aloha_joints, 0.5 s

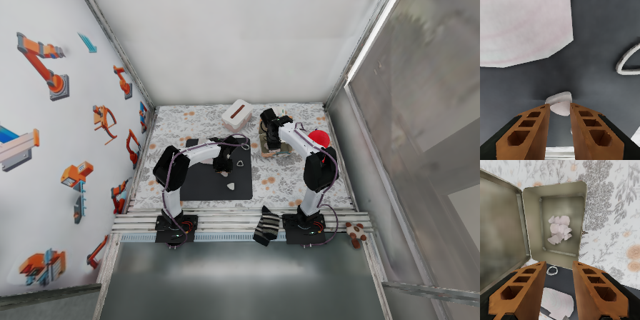R joints 25 103 86 -58 12 108, 373 -175 134, 32 -10 -94, -95 -9 -31, 34. L joints -41 110 74 -54 -2 -37, 263 83 27, 0 0 -100, -5 -100 0, 26. Camera -177 -15 954, 48 1 -88, -1 -100 -2
[-0.710, 1.921, 1.298, -0.946, -0.027, -0.638, 0.27, 0.430, 1.792, 1.507, -1.021, 0.216, 1.880, 0.34]

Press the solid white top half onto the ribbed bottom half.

[-0.724, 1.892, 1.336, -1.020, -0.033, -0.657, 0.50, 0.430, 1.792, 1.507, -1.021, 0.216, 1.880, 0.34]
